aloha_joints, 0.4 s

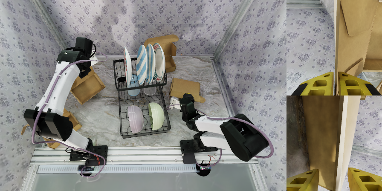R joints 25 69 5 31 37 -71, 281 -285 66, 87 -26 -43, 42 -7 90, 32. L joints -14 90 96 -66 -36 44, 374 323 286, 50 50 -70, -52 -48 -71, 2. Camera -141 9 852, 50 -3 -86, -6 -100 -1
[-0.243, 1.577, 1.670, -1.148, -0.632, 0.774, 0.02, 0.440, 1.197, 0.094, 0.539, 0.647, -1.248, 0.34]

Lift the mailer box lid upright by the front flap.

[-0.244, 1.577, 1.670, -1.148, -0.632, 0.774, 0.00, 0.453, 1.184, 0.064, 0.599, 0.654, -1.229, 0.34]
